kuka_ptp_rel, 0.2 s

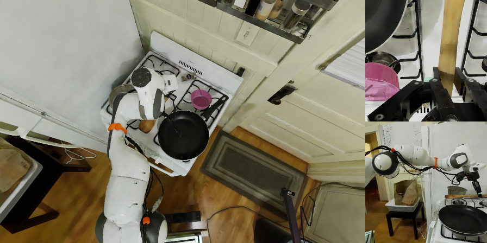R joints 6 44 -21 -59 5 118 31, 819 -140 154, 27 -22 -94, 66 75 1, 24. Camera 412 -168 976, 29 -3 -96, -10 -100 0

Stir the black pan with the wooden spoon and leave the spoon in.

PTP_REL {A1 0.05, A2 -0.27, A3 0.00, A4 -0.46, A5 -0.03, A6 0.32, A7 -0.49}
GRIP(0.2)
